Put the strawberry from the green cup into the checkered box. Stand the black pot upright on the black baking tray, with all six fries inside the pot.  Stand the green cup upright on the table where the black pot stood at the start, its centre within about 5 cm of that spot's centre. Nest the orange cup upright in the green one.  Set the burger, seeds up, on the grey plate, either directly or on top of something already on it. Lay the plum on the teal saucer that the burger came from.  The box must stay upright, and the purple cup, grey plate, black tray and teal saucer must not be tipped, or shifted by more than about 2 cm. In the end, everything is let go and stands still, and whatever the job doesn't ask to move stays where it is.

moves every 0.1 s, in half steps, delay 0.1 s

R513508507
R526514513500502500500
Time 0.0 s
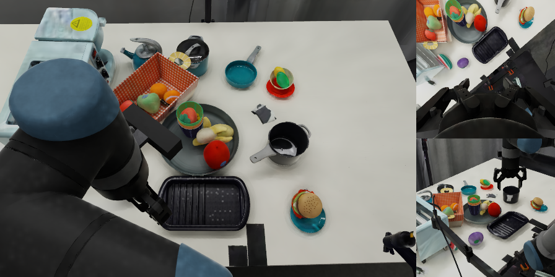C563 R472623284501600498576498435085

R564534531500506500500
R595552547500510500500
R627572562500514500500
R649584571500516500500
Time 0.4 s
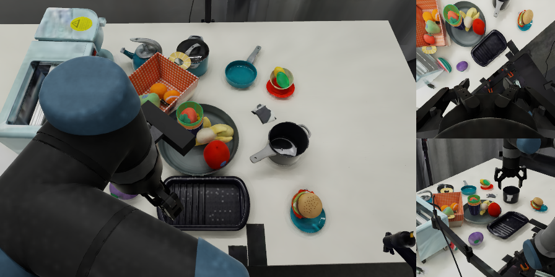C563 R478626288501600499575498434085

R663594579500518500500
R671598580499518501500
R675600582500518503500
R676602583500520503500
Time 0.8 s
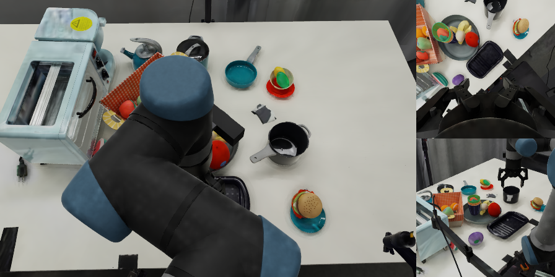C563 R496636297501600499570498428085

R678600584501520501500
R678600587501520501500
R678600587500518500500
R678600587500518500500
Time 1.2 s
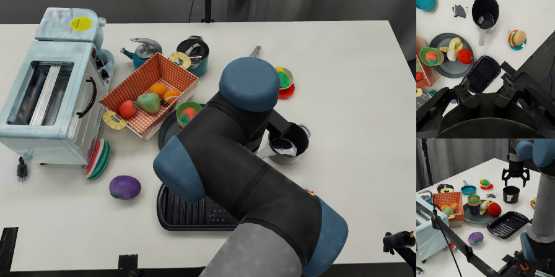C563 R518647308500600499564499423085

R678600587500518500500
R679600586500518500500
R678600584501520501500
R675598584501520501500
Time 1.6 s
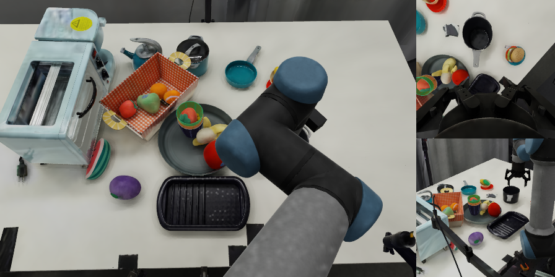C563 R539659319500600499558499419085

R658590577501518501500
R642582567501516501500
R610564552500512500500
R584550539500508500500
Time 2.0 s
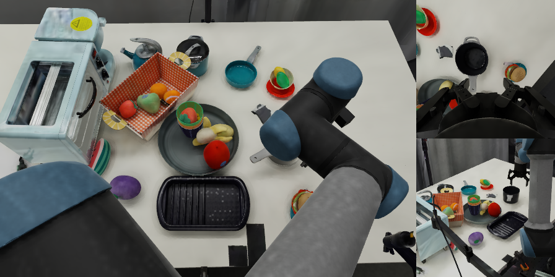C563 R558669328500600500552500415085

R553534525
R532522513
R516514506
R509508502
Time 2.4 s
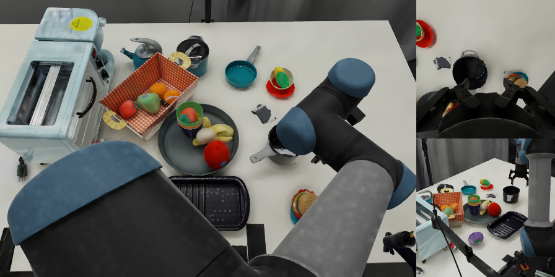C563 R566673332500600500550500413085

R504506498
R503504497
R501504499
hold
hold
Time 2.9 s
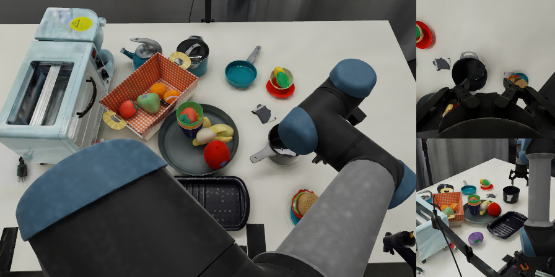C563 R567674332500600500550500413085

hold
hold
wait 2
R500514500500500500460
R503528500500500500460
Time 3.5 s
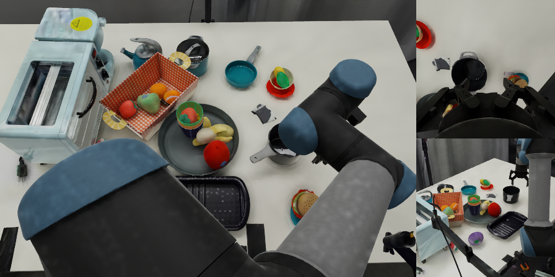C563 R567674332500600500549500413085

R503550500500500500460
R503568500
R501570499499500501466
R499568499499500501480
